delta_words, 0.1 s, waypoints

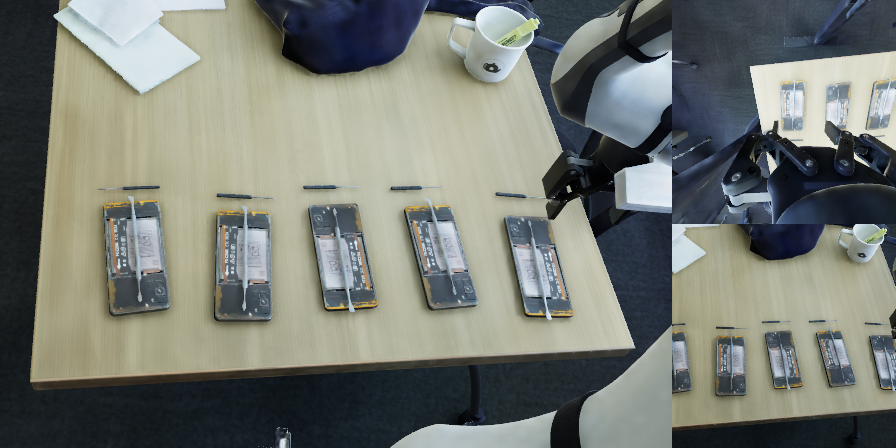R 445 708 527, 0 100 0, -100 0 -4, 80. Camera 850, 16 82 55, 98 -19 0

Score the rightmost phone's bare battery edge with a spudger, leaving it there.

done
